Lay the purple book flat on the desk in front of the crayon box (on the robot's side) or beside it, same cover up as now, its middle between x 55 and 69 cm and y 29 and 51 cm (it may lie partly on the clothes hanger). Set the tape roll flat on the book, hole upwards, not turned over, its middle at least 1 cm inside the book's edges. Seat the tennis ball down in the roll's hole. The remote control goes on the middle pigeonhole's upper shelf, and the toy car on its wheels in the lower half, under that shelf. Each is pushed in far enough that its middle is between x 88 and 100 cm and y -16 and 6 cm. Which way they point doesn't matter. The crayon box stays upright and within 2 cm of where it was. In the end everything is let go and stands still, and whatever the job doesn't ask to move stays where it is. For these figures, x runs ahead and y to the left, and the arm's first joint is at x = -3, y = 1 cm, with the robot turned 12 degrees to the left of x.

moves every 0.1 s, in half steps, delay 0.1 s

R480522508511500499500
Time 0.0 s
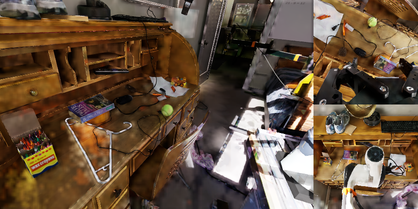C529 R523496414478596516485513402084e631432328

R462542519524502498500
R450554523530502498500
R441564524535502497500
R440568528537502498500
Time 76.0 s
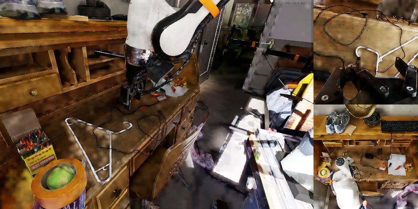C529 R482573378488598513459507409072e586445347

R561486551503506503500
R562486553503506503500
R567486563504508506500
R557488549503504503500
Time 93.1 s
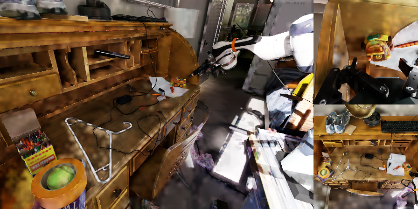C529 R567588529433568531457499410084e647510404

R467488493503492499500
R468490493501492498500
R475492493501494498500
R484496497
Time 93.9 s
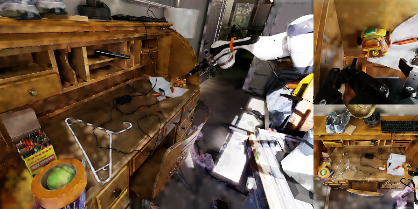C529 R562587529432567529461500408084e645511404

R503502497
R503502497
R503502497
hold
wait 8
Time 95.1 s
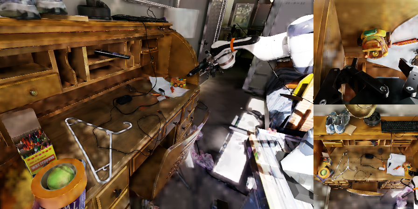C529 R563587529432567529461499408084e646512404

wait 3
R490506505505498510500
R480514508511496523500
R466528514515494535500
R457540521517496544500
R451554532514500539500e446602504
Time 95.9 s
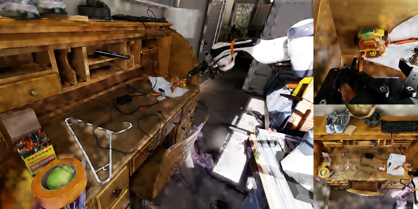C529 R560589528426561528465500406084e646516404

R448562539511502529500e415590509
R454554541509502518500
R457540540507502511500
R469526534504502508500
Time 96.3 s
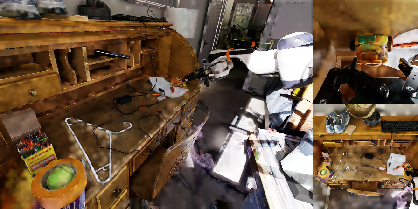C529 R553597529419550529466499406084e640527404

R482518528502502507500e433520504
R495514521502502505500e453512503
R502510518
R504506512
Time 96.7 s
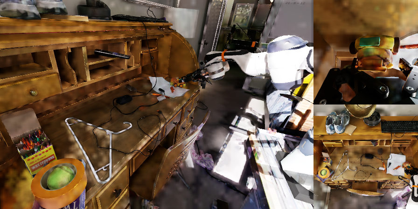C529 R549600532418548531465499406084e632530405

R503504510
R502504507
R501506504
R501506504500500500460
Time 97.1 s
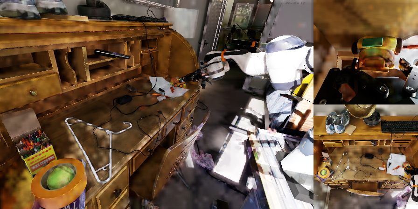C529 R550600533418548531465500406084e631530405

R499504504500500500460
R499502502500500500460
R499502502500500500460
R502504501500500500460
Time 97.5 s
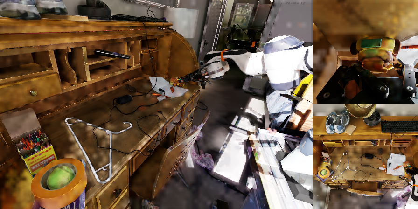C529 R550600533418548531465500406062e629531405

R503504499500500500460
R503504499500502500460
R503504499500502500460
R503504499
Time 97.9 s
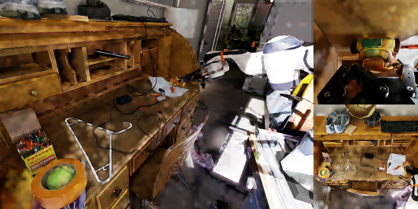C529 R550600534418548531465500406061e629530405

R503504499
R503504499
R503504499
R501480492499502497490
R498456487498500493490
R498432480495500490490
R497408473494498487490e547388506
R496420475494498487490e537402504
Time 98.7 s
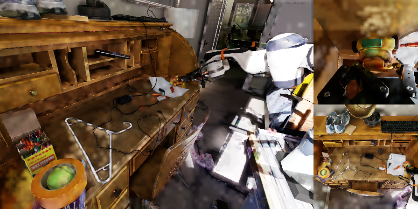C529 R550596533419549532464501407061e632527406

R497442478493498491490
R500466481494498494490
R499482485
R496486488
